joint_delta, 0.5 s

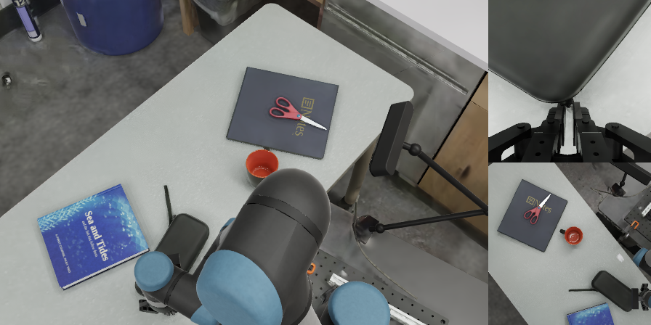R joints -178 -68 140 -162 -90 50, 377 145 34, 0 0 -100, -75 -66 0, 7. Camera 51 342 1304, 26 -43 -86, -85 -52 0

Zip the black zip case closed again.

R478490518494500265493
